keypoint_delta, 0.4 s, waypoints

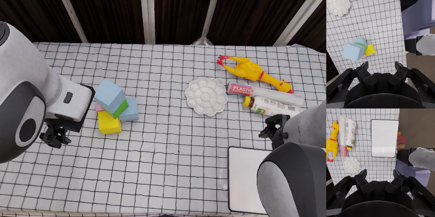R 252 517 93, -1 100 1, -7 1 -100, 85. L -219 541 175, -1 100 -1, -24 -1 -97, 85. Camera 831, 2 93 38, 100 -2 0

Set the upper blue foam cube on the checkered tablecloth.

L551560633470500515534498487
